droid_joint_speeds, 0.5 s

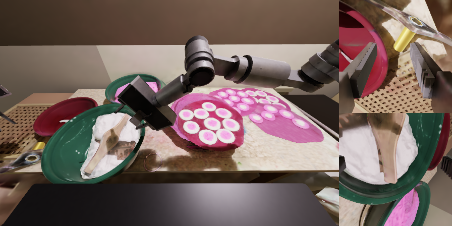R joints 13 96 10 -84 86 55 -68, 413 155 229, 21 70 -68, 20 65 74, 91. L joints -59 19 20 -107 -111 120 86, 384 577 237, 7 11 -99, -85 52 0, 31. Torso joints 519. Base. Head 0 45. Camera 143 -1 537, 70 0 -71, 0 -100 0

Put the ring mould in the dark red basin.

[0.14, -0.64, 0.25, -0.47, 0.41, 0.20, -0.23, 0.00, 0.00, 0.00, 0.00, 0.00, 0.00, 0.00, 0.00, 0.67, 0.000, 0.000, 0.000, 0.002, 0.00, 0.00]
